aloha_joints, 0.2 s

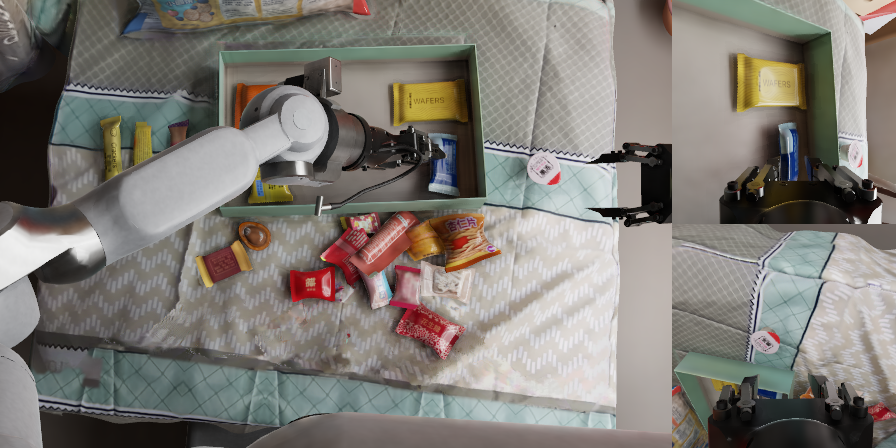R joints -56 51 30 77 164 -24 81, 421 -294 112, 14 60 -79, -96 -9 -25, 54. L joints 22 -69 45 -69 -118 28 -21, 468 -99 39, 17 -64 -75, 4 -76 65, 26. Camera 117 9 1176, 21 1 -98, 7 -100 0
[0.379, -1.201, 0.792, -1.200, -2.054, 0.481, -0.358, 0.30, -0.978, 0.899, 0.515, 1.338, 2.862, -0.412, 1.410, 0.61]

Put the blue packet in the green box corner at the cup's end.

[0.357, -1.093, 0.806, -1.326, -2.105, 0.480, -0.391, 0.31, -0.978, 0.899, 0.515, 1.338, 2.862, -0.412, 1.410, 0.62]
